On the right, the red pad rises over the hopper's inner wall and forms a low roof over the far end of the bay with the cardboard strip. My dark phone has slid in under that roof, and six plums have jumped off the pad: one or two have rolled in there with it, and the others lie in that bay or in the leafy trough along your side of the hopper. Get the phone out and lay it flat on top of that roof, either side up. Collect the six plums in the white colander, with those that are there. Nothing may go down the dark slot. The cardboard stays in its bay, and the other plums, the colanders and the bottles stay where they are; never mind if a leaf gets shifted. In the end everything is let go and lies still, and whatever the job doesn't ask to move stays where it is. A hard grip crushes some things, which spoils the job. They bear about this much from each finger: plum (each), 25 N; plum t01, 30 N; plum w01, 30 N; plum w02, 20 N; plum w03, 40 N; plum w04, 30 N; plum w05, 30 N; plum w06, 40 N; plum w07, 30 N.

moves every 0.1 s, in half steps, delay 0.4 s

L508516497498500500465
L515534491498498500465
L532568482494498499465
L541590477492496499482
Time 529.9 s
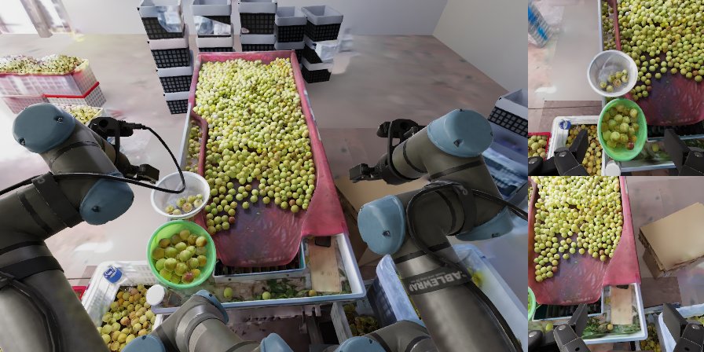C547 R573628367497587550600503501088 L420630364500588547600499501087

L552614473489496498500
L556622470490494500500
L559628468487494498500
L559628468487496498500
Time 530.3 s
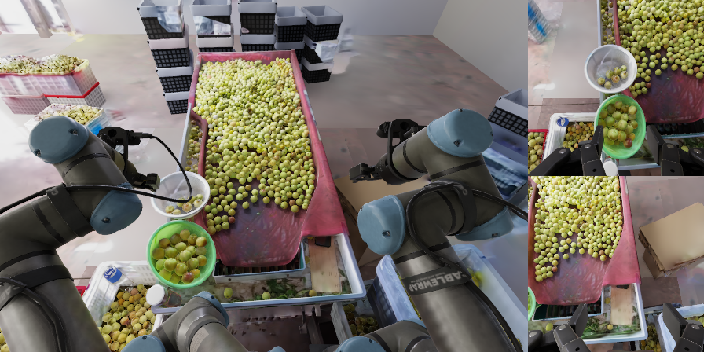C547 R573628367497587550600503501088 L424638362500589545600499502053

L557628468487496498500
L557628468490496500500
L559628468490494500500
L559628468489494498500
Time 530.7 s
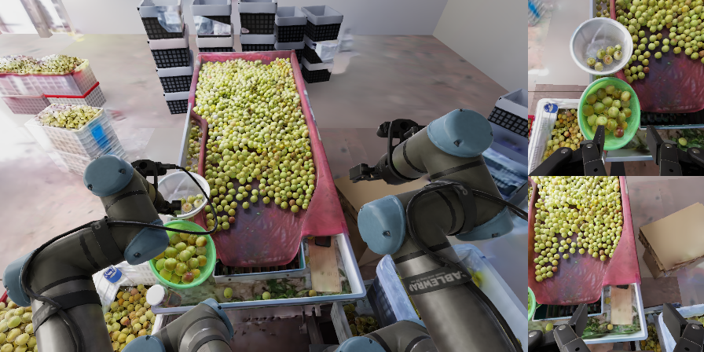C547 R573628367497587550600503501088 L434661356500592538600498505052

L560628470487494498500
L557628468487494498500
L559630468487496498500
L557628468487496498500
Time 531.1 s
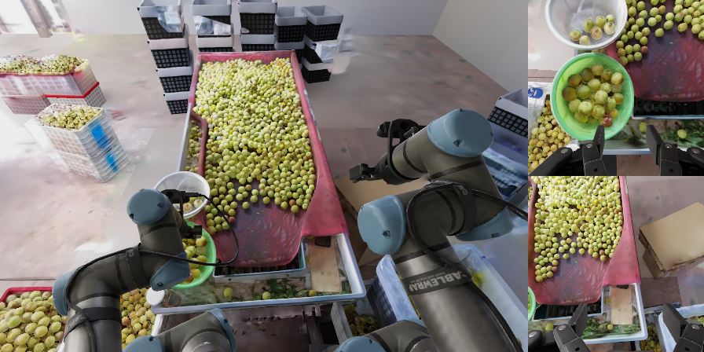C547 R573628367497587550600503501088 L445684350499595531600498508052

L559630468487496498500
L557630468488494500500
L554630471490494500500
L550628473490496500500
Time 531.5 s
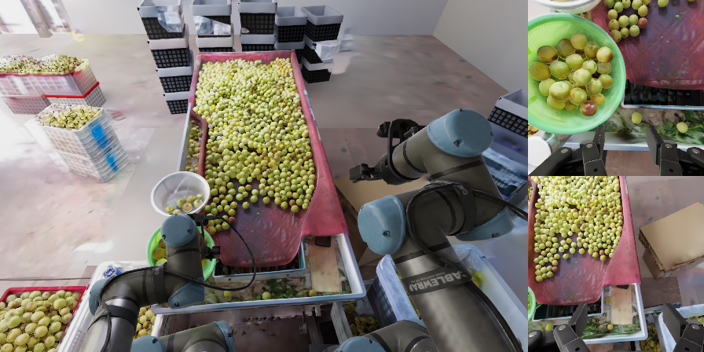C547 R573628367497587550600503501088 L456708344500597524599497512052

L536612484492498499500
L525598490494498499500
L510568498
L506550499
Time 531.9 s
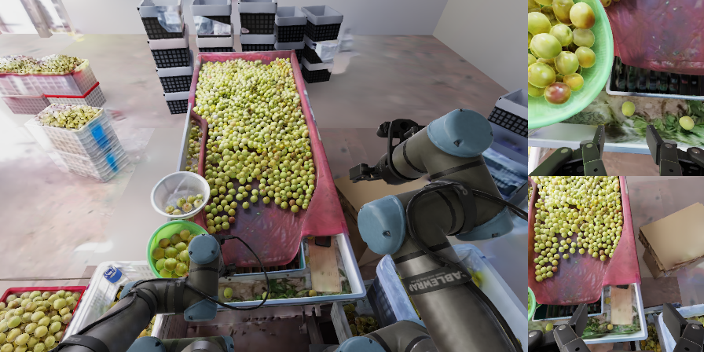C547 R573628367497587550600503501088 L466732339500599517599498515052

L503522504
L502510500
hold
hold
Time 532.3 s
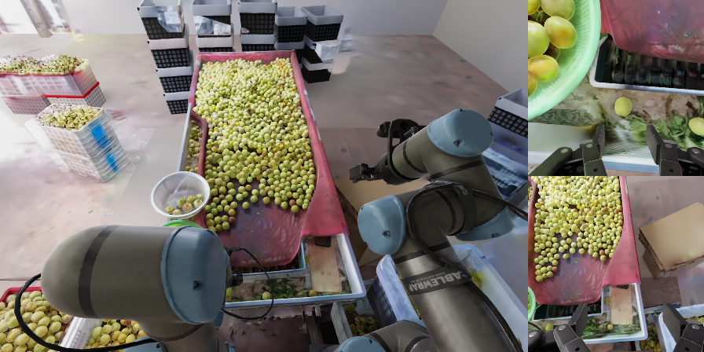C547 R573628367497587550600503501088 L470748338500599514599498516052

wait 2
L501518504
L501538506
L500566510
L500578512
L500568512
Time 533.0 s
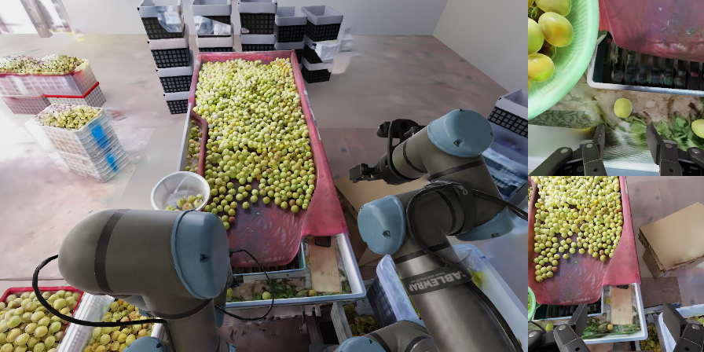C547 R573628367497587550600503501088 L470750338500599514599498516052

L499550508
L499522504
L498512500
L500500502
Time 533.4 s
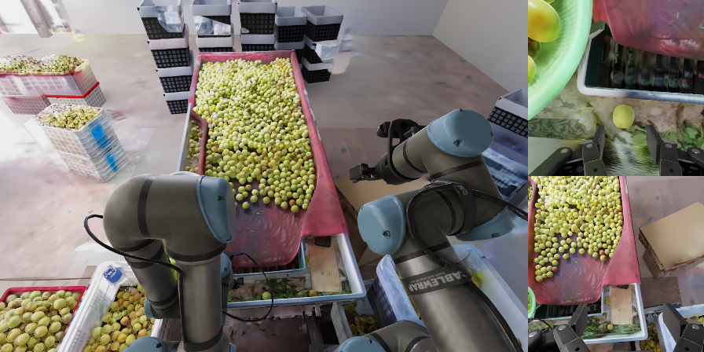C547 R573628367497587550600503501088 L470762340500599514599498516052

hold
hold
hold
hold
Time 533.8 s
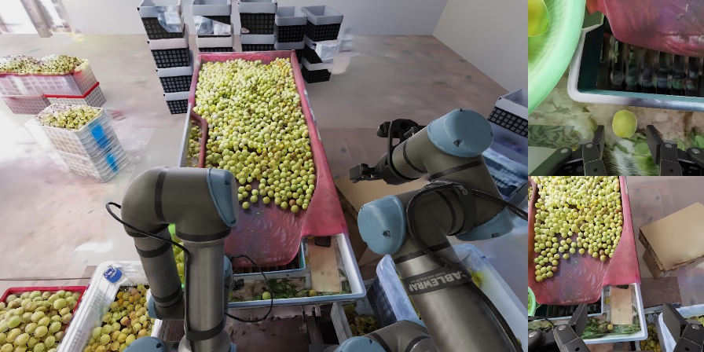C547 R573628367497587550600503501088 L470766340500599514599498516052

L498514502
L499530504
L499538504
L501534504
L500526502
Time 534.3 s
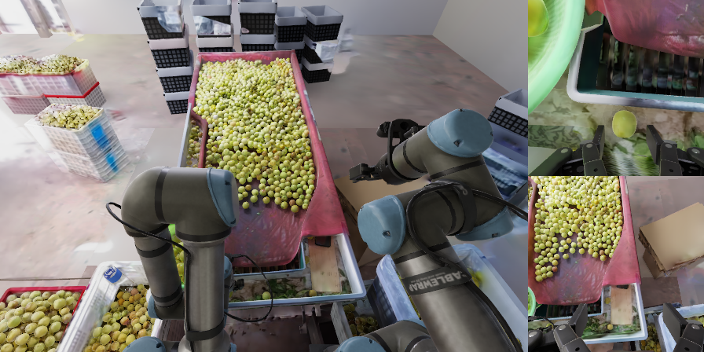C547 R573628367497587550600503501088 L470766340500599514599498516052

L500522502
L500512500
L500506500
hold
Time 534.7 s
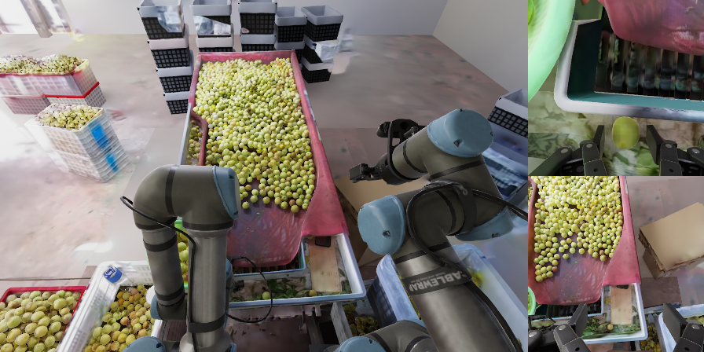C547 R573628367497587550600503501088 L470772341500599514599498516052

hold
L500500500500500500482
L500502500500500500482
L500502500500500500483
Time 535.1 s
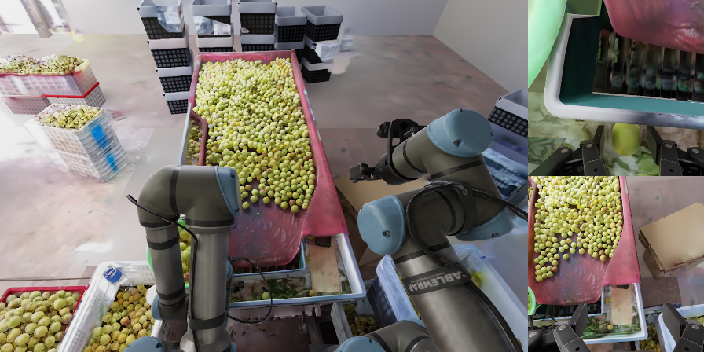C547 R573628367497587550600503501088 L470774342500599514599498516052

hold
hold
hold
L500500500500500500505
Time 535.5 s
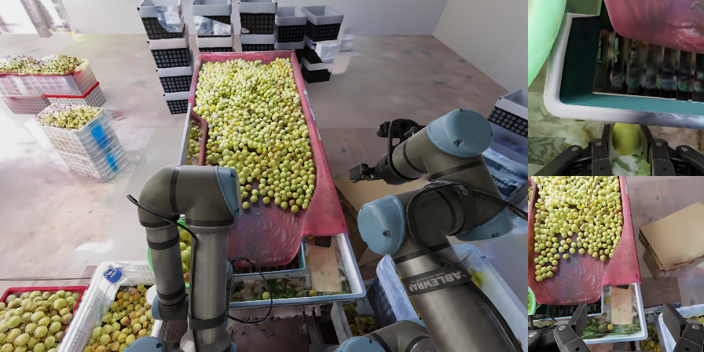C547 R573628367497587550600503501088 L470774342500599514599498516036

L500498500500500500505
L500498500500500500505
hold
hold
hold
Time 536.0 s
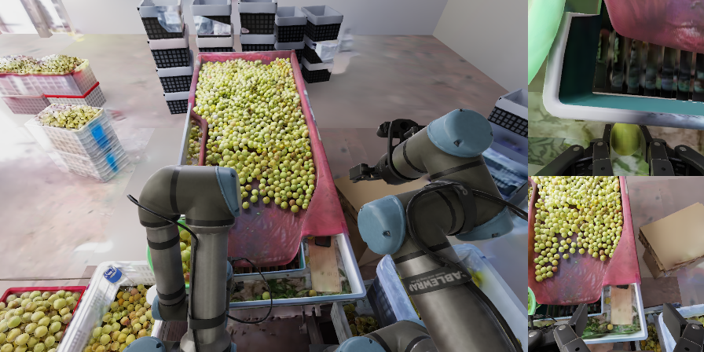C547 R573628367497587550600503501088 L470775341500599514599498516037

L500500500500500500494
L500500500500500500494
L500500500500500500494
hold
hold
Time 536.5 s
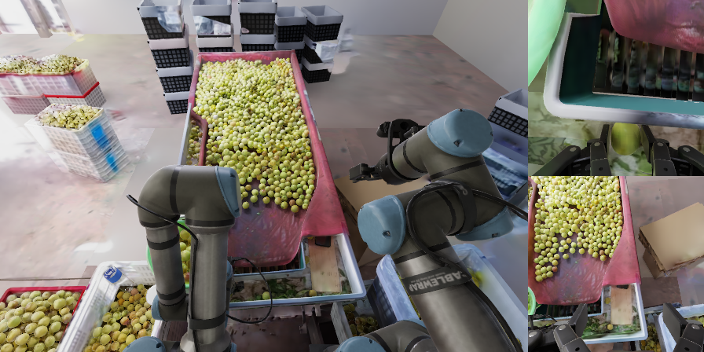C547 R573628367497587550600503501088 L470774341500599514599498516040

hold
L500486498
L499472496
L501444492
L500428490
L500410488
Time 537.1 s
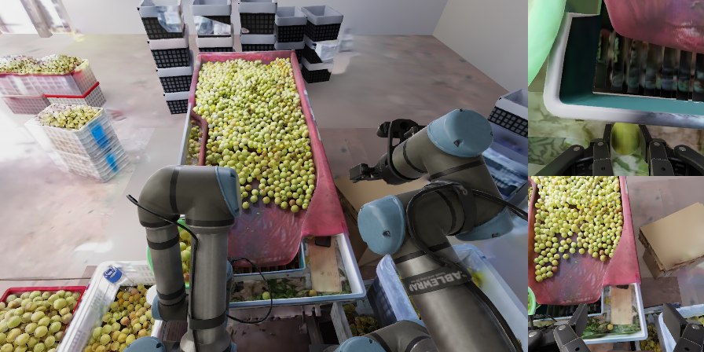C547 R573628367497587550600503501088 L470774341500599514599498516034

L500410488
L500414490
L500422490
L501442492
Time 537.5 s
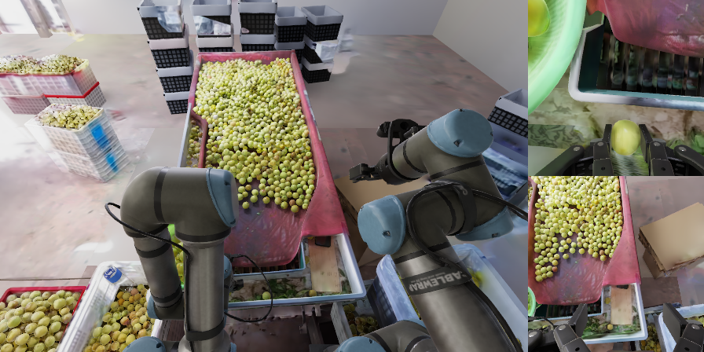C547 R573628367497587550600503501088 L470764340500599514599498516034

L501460494
L500484498
L500492500
hold
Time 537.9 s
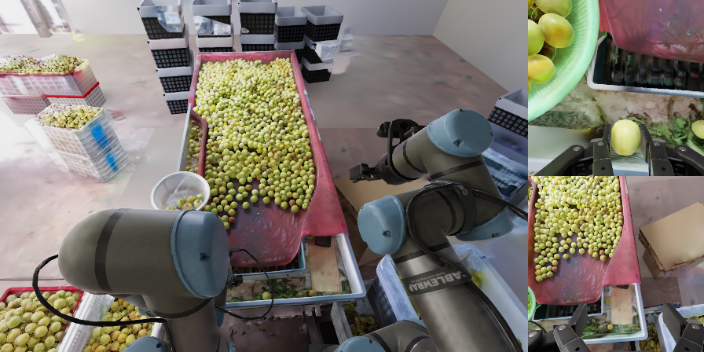C547 R573628367497587550600503501088 L470749338500599514599498516034

hold
hold
hold
L500480500
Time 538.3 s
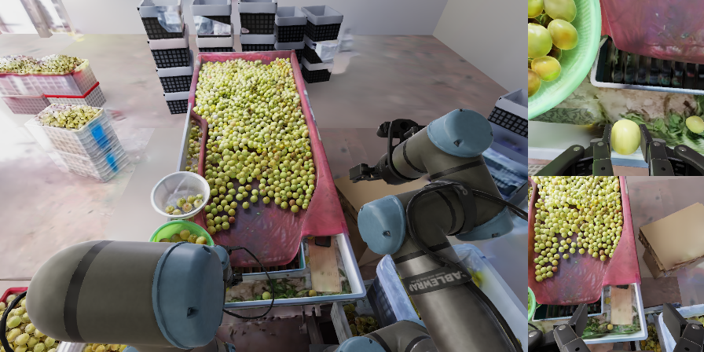C547 R573628367497587550600503501088 L470745337500599514599498516034

L500460498
L490426512502502500500
L482410523502504498500
L460412562503508495500
L446430586505512495500
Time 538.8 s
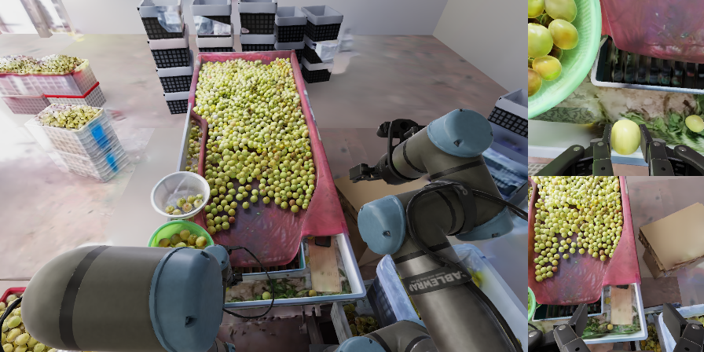C547 R573628367497587550600503501088 L470743337500599514599498516034

L428452612505516495500
L425462620507516493500
L422470625505516493500
L424470625507516493500
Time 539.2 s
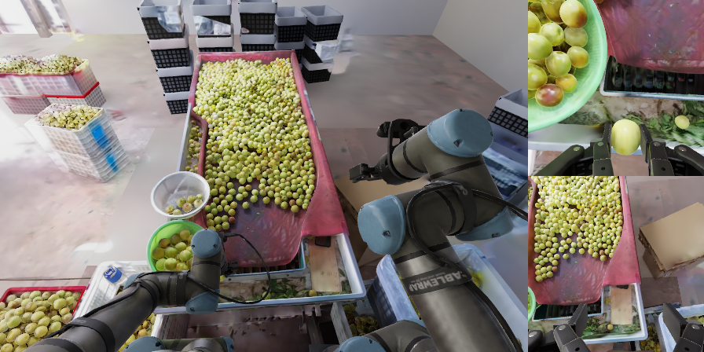C547 R573628367497587550600503501088 L465729344502599515599496513034

L424468625505518493500
L424468627507518493500
L424470625505518493500
L424472625507516493500
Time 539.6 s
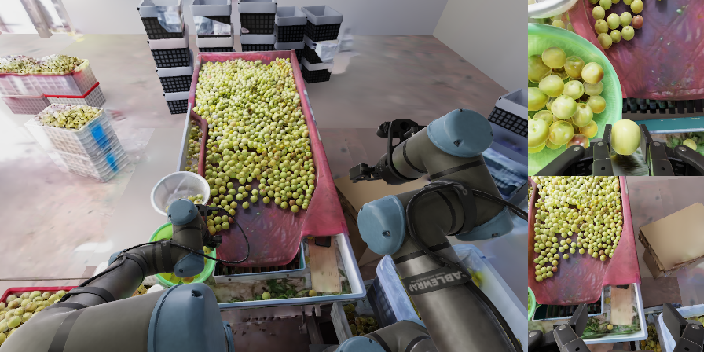C547 R573628367497587550600503501088 L452721366508598518600492502034

L422470625505516493500
L422470625507516493500
L424470625505516493500
L424470625507516493500
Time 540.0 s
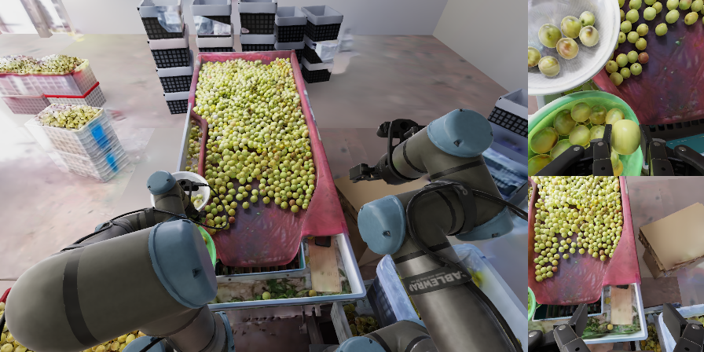C547 R573628367497587550600503501088 L438715389514597521599487491034

L426474624505516493500
L427480622507518493500
L450512610505514495500
L467540595503512495500
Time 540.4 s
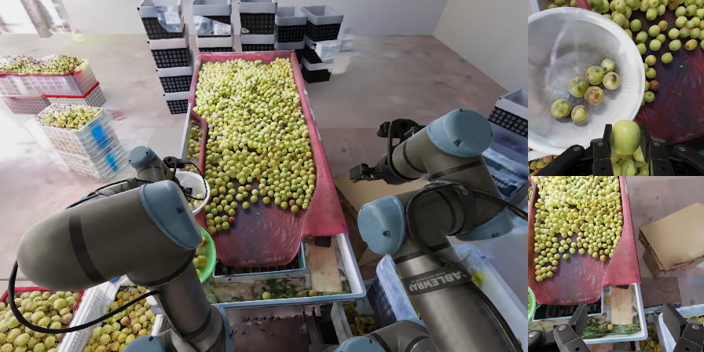C547 R573628367497587550600503501088 L424709412521595523597484480034

L500586571502506498500
L518610560
L533622541
L534614533
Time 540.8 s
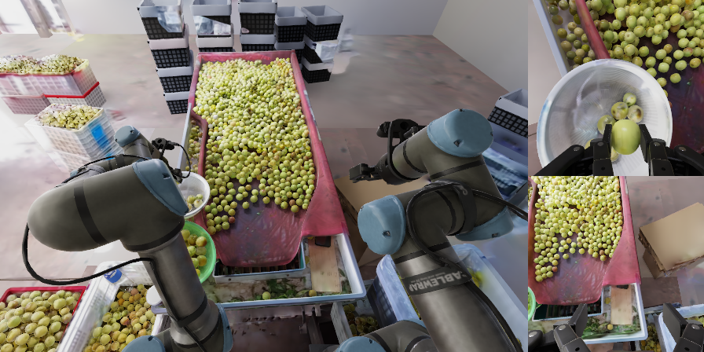C547 R573628367497587550600503501088 L412708434527593524593481470034

L526588522
L521570517
L512546512
L512536508
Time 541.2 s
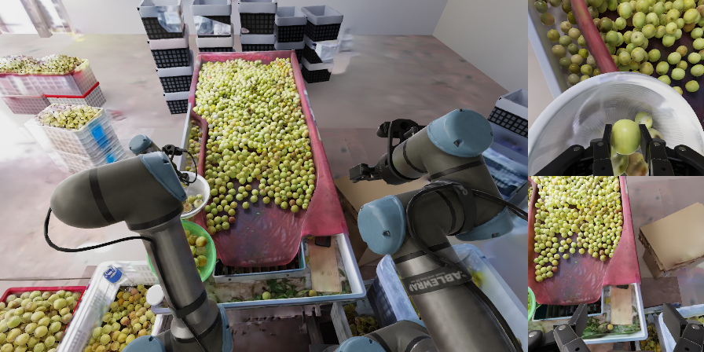C547 R573628367497587550600503501088 L415727444528593525593480468034

L507520505
L502510502
hold
hold
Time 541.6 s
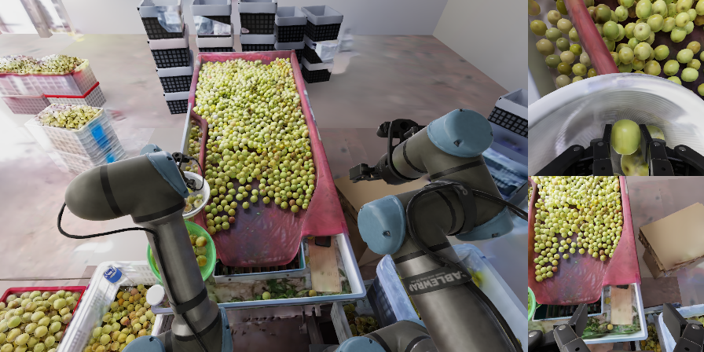C547 R573628367497587550600503501088 L419738447528593524593480468034

hold
L500502500500500500517
L500500500500500500517
L495480495500500500517
L490462491
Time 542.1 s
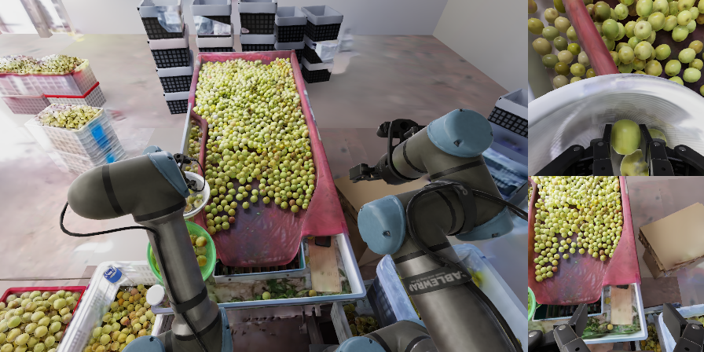C547 R573628367497587550600503501088 L419740448528593524593480468034

L479420483
L474396476
L468370469
L472368464
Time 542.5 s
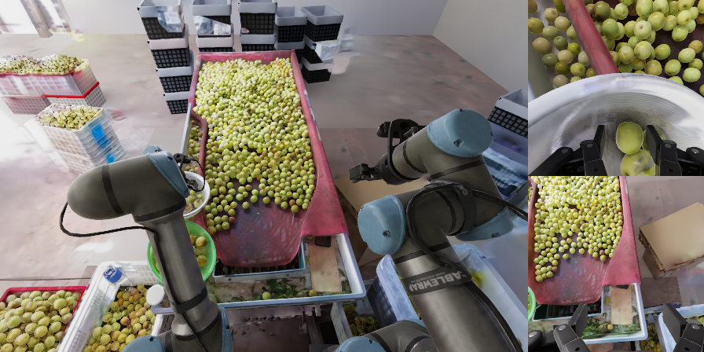C547 R573628367497587550600503501088 L419739447528593524593480468051

L492390455498498502500
L511414445496496503500
L550462423492494503500
L574486410491492506500
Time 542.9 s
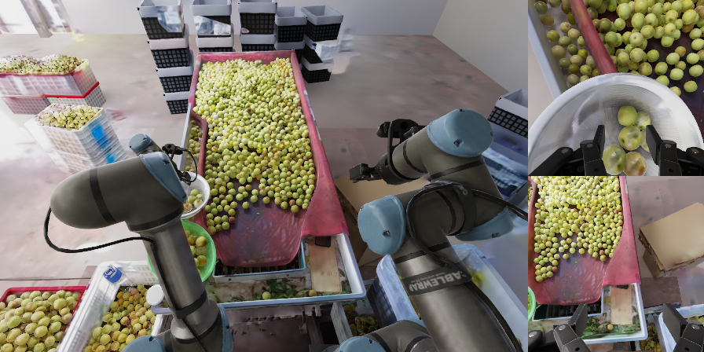C547 R573628367497587550600503501088 L414720443528593524593480468051

L598514398489492506500
L602518397489490508500
L606526395489490506500
L606524395491490508500
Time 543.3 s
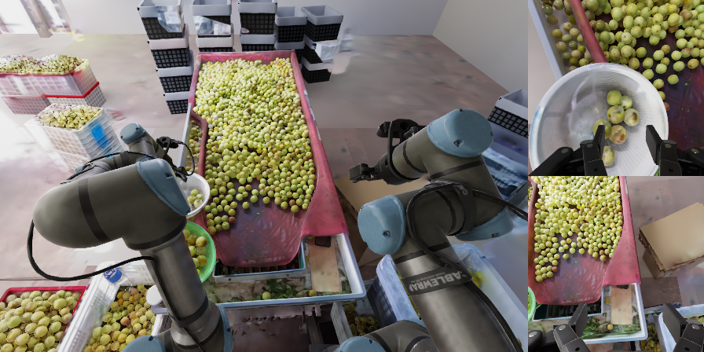C547 R573628367497587550600503501088 L418707431526594522594481471051

L606524395491492506500
L606524395489492508500
L606526395489490506500
L606526395489490508500
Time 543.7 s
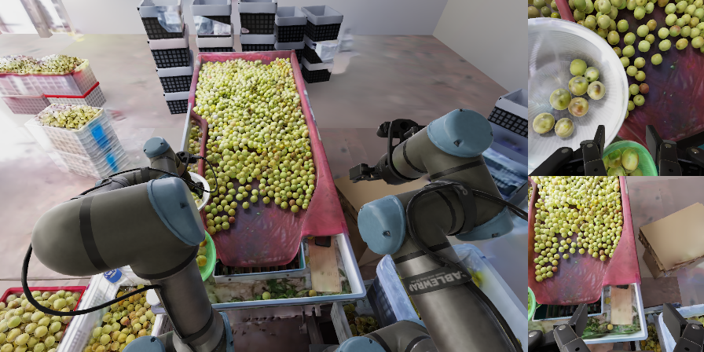C547 R573628367497587550600503501088 L437711412521596516596483478051

L606526393489490506500
L606526395489492508500
L604526393489490506500
L606526395489490508500
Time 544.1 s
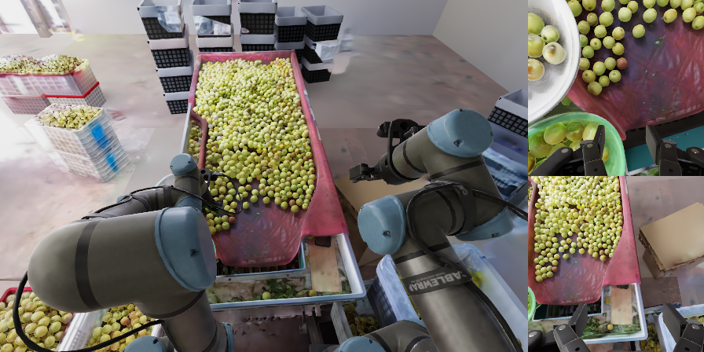C547 R573628367497587550600503501088 L456716393516598511598486485051

L606524393489490506500
L606526393489492506500
L604528393489492506500
L604530395489490508500
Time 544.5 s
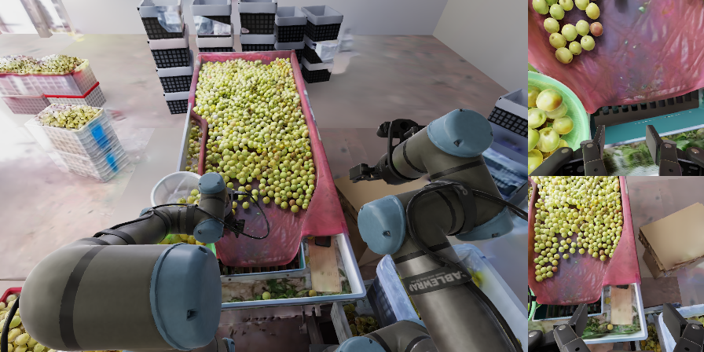C547 R573628367497587550600503501088 L475721374511599504599490492051

L591550405489492506500
L581568413491492506500
L551594443494496503500
L532604462
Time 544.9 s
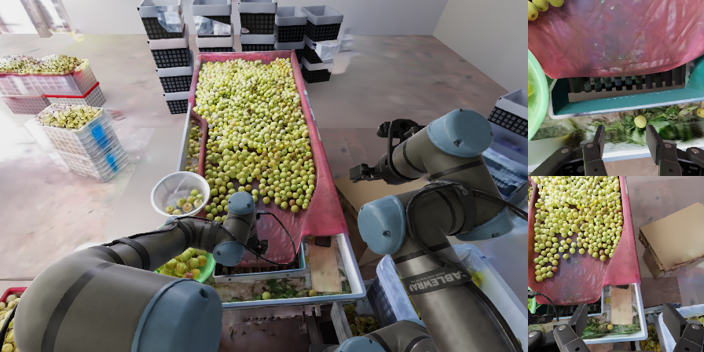C547 R573628367497587550600503501088 L495726354507600498600493498051

L511610482
L508604486
L503596491
L503590491
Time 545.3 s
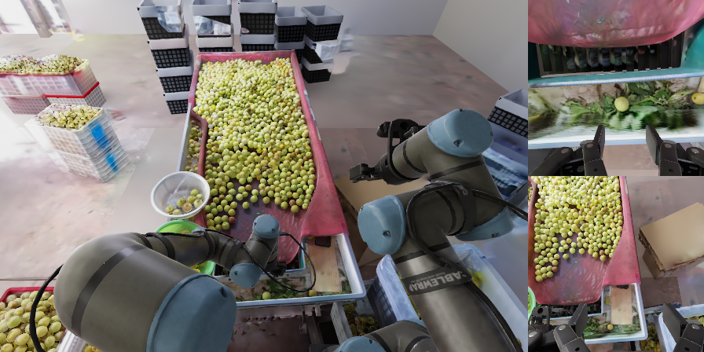C547 R573628367497587550600503501088 L508739341504600493600496503051

L503568491
L503550493
L501524496
L502510498
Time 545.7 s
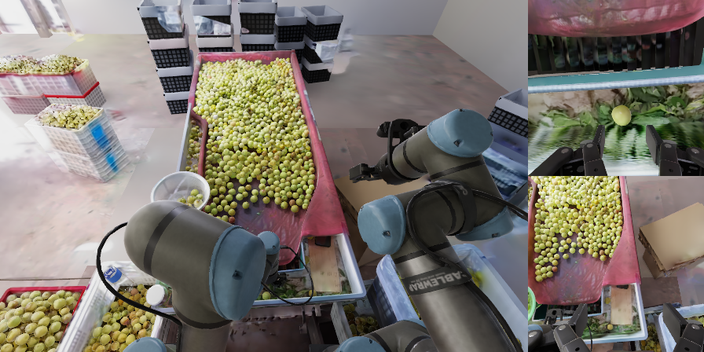C547 R573628367497587550600503501088 L509758339504600493600497503051

hold
hold
L499512496500498502500
L497526492499496504500
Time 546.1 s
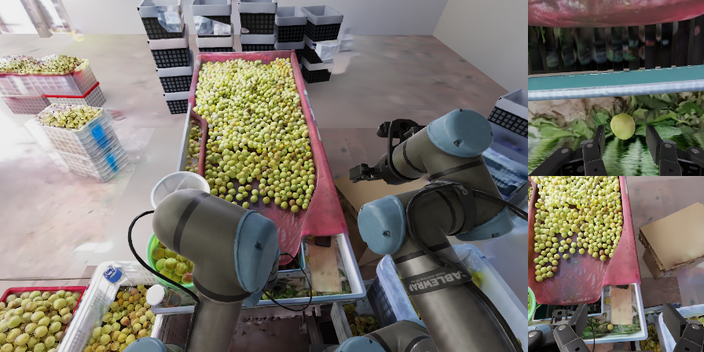C547 R573628367497587550600503501088 L509766338503600493600497503051

L497534492
L499532496
L500526498
L500522498
L500512498
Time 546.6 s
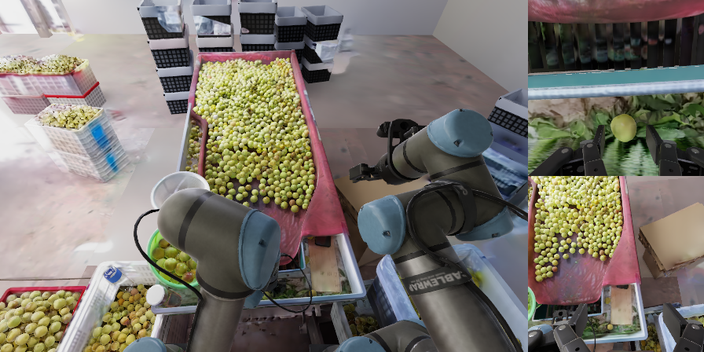C547 R573628367497587550600503501088 L509769337502600493600498504051

L500506500
hold
hold
hold
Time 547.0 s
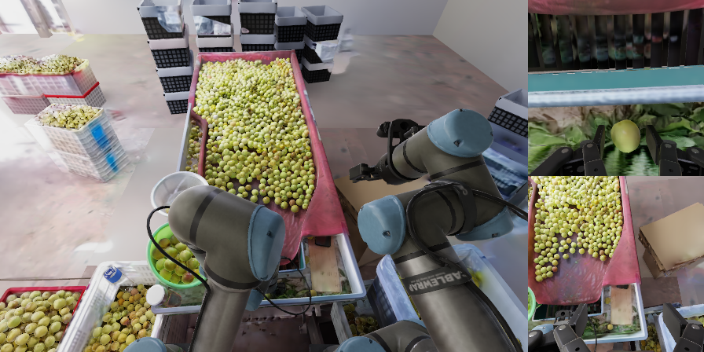C547 R573628367497587550600503501088 L509773337502600493600499504051

hold
L500500500500500500483
L500500500500500500483
L500500500500500500483
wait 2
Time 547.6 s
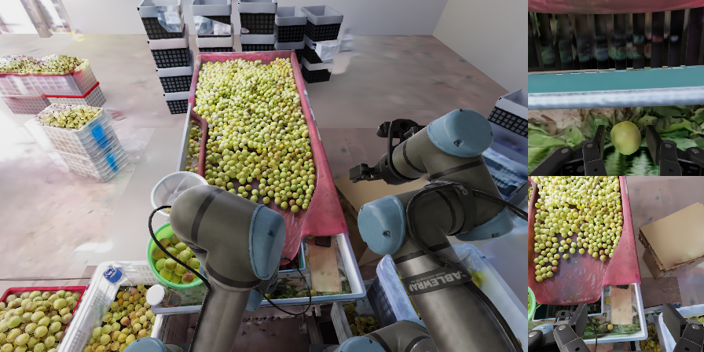C547 R573628367497587550600503501088 L509774337502600493600499504051

hold
hold
L500500500500500500505
L500500500500500500505
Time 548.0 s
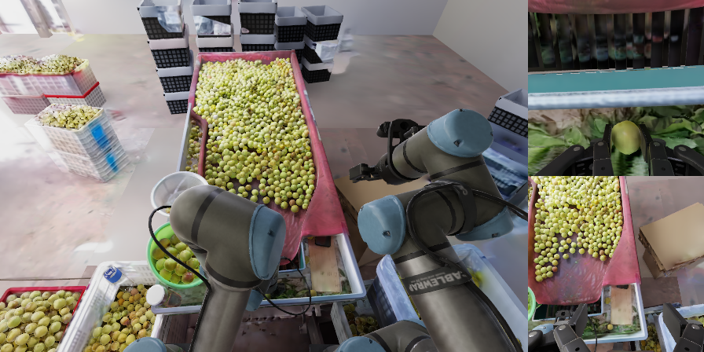C547 R573628367497587550600503501088 L509774337502600493600499504034

L500500500500500500505
hold
hold
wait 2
L500500500500500500494
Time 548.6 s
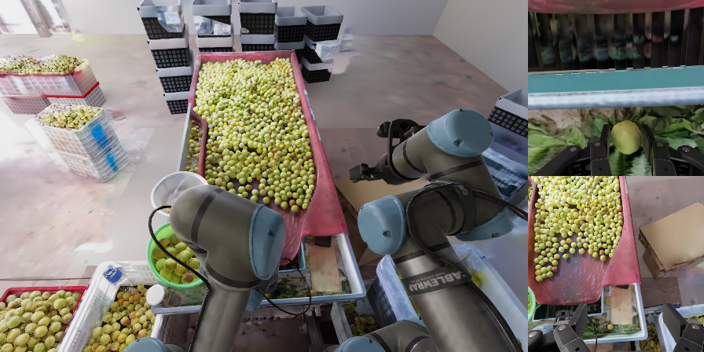C547 R573628367497587550600503501088 L509774337502600493600499504039

L500500500500500500494
L500500500500500500494
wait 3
L500500500500500500505
L500500500500500500505
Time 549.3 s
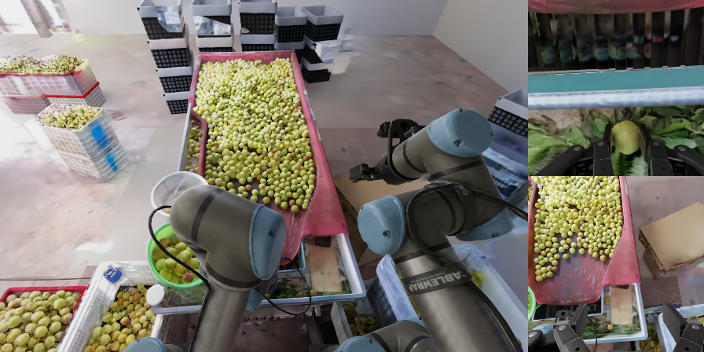C547 R573628367497587550600503501088 L509774337502600493600499504034

L500500500500500500505
hold
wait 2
L500500500500500500494
L500500500500500500494
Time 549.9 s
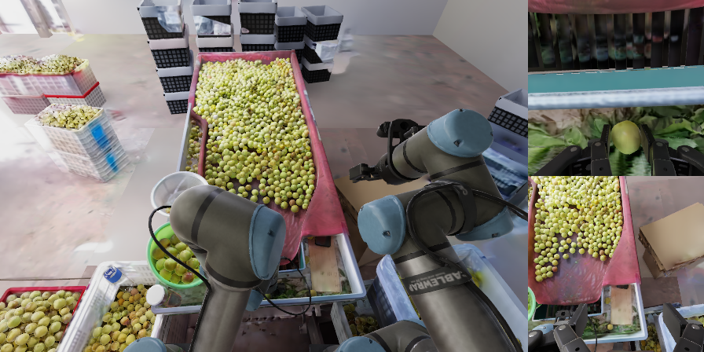C547 R573628367497587550600503501088 L509774337502600493600499504039

L500500500500500500494
hold
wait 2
L500480502
L500460502
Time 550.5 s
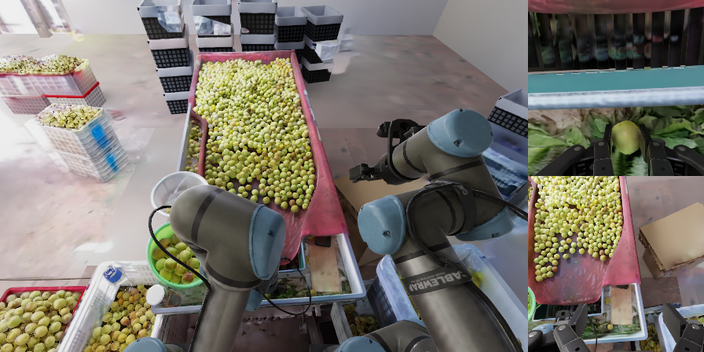C547 R573628367497587550600503501088 L509774337502600493600499504033

L499422506
L499402506
L498388511
L497392509
L497418509
L499440506
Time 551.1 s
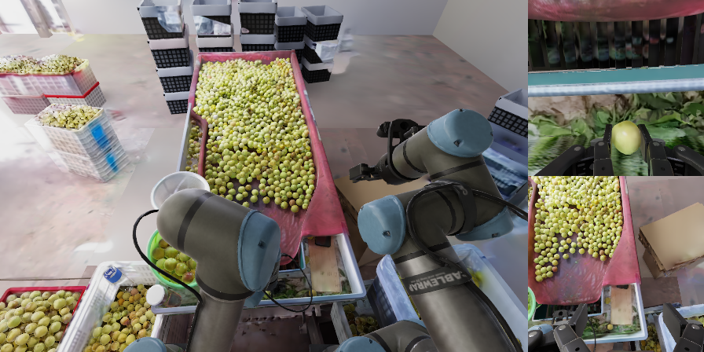C547 R573628367497587550600503501088 L509765337502600492600499504033

L501474504
L500486502
hold
hold
